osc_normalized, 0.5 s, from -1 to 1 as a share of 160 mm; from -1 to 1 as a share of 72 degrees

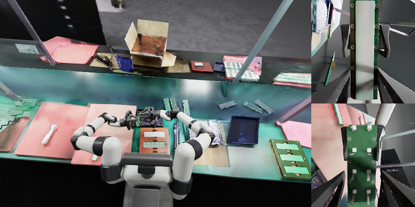R 408 71 222, -7 97 -25, 28 26 93, 60. L 372 88 226, 7 -97 25, 29 26 92, 43. Camera -154 -23 1235, 56 0 -83, 4 -100 3

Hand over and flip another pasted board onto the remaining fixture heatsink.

[-0.001, 0.000, -0.014, -0.005, 0.000, -0.003, 0.24, 0.004, 0.003, 0.002, -0.003, 0.002, 0.003, 0.28]
